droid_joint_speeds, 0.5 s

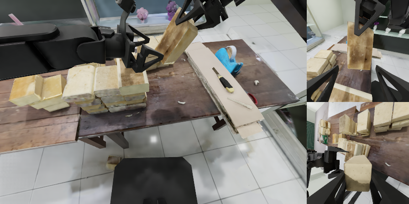R joints -73 37 56 -108 -108 -47 68, 563 -73 378, 14 65 -75, 33 -74 -58, 46. L joints 74 -46 -88 117 79 4 -14, 523 16 332, 36 -88 -30, -92 -40 6, 91. Torso joints 59. Base. Camera 215 25 545, 51 -3 -86, -2 -100 2

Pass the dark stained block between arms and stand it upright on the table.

[0.00, -0.02, 0.34, 0.26, 0.36, 0.38, 0.02, 0.56, -0.07, -0.36, 0.10, 0.19, 0.13, 0.17, -0.15, 0.07, 0.000, 0.000, 0.000, 0.000]
